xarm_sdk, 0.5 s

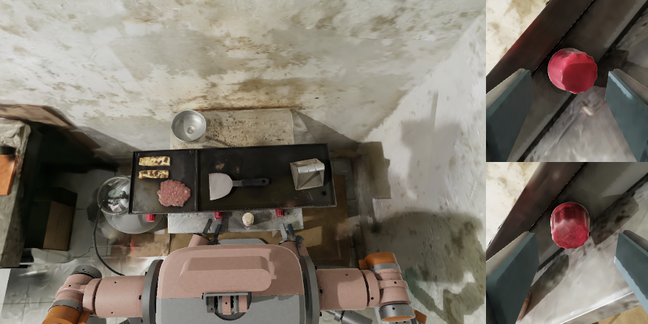R 216 -210 41, 96 22 -19, 1 -68 -73, 48. L 235 94 44, 93 -36 -13, -34 -63 -70, 47. Camera 53 -39 1324, 34 0 -94, -3 -100 -1
right.set_servo_cartesian([215.7, -209.6, 41.2, -104.9, -40.6, -67.1])
right.set_gripper_position(521)
left.set_servo_cartesian([235.4, 93.7, 43.6, -100.6, -44.9, -103.6])
left.set_gripper_position(512)

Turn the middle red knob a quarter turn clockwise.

finish()
